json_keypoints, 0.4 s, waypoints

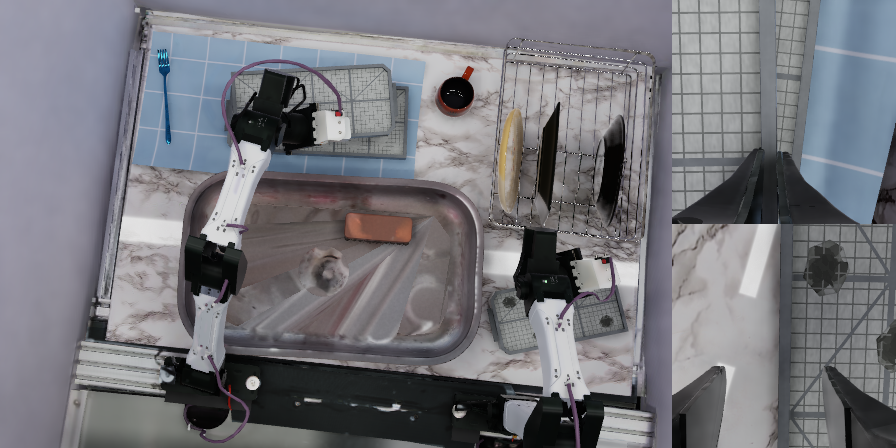R 292 -375 82, 22 -65 -73, -94 -33 1, 43. L 512 143 116, 19 -64 -74, -98 -20 -8, 7. Camera 148 55 1505, 14 2 -99, 13 -99 0
{"right": {"points": [264.7, -297.3, 169.7, 321.2, -364.7, 82.2, 262.0, -385.6, 82.6]}, "left": {"points": [488.4, 220.3, 205.3, 498.6, 140.8, 115.0, 524.8, 146.1, 117.2]}}

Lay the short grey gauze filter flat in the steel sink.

{"right": {"points": [263.2, -298.9, 171.0, 318.9, -368.5, 84.8, 259.8, -389.0, 85.9]}, "left": {"points": [494.2, 221.4, 197.0, 498.0, 136.1, 112.2, 517.6, 139.7, 111.7]}}
